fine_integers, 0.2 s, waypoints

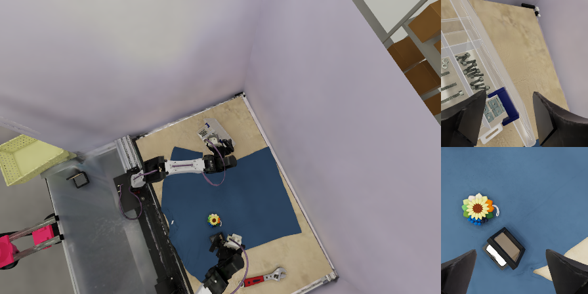R 330 -159 140, 39 51 -77, 73 -68 -9, 89. L 536 306 114, 47 81 -36, 83 -28 47, 58. Camera 385 24 1313, 10 21 -97, 91 -41 0
32974,-15898,13962,-24687,-10218,-8318,8900,53556,30619,11394,-16800,-16809,-15837,5788

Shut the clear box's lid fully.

32972,-15898,13962,-24678,-10217,-8330,8900,52509,29075,12397,-16415,-19723,-17318,5362
